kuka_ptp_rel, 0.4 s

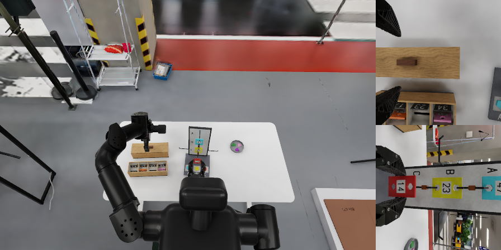R joints -13 -18 68 -95 -23 -6 -67, 446 -2 102, 98 -5 -17, -5 -100 0, 44. L joints -111 34 -142 -75 47 25 -49, 539 315 112, 0 0 -100, -100 -9 0, 95. Camera -123 37 1324, 57 2 -82, 4 -100 0

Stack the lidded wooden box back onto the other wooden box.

R: PTP_REL {A1 -1.41, A2 0.76, A3 -0.92, A4 1.96, A5 -1.13, A6 -0.12, A7 1.43}
R: GRIP(0.0)
L: PTP_REL {A1 7.60, A2 -2.17, A3 0.74, A4 6.45, A5 0.03, A6 -2.95, A7 2.91}
L: GRIP(90.9)
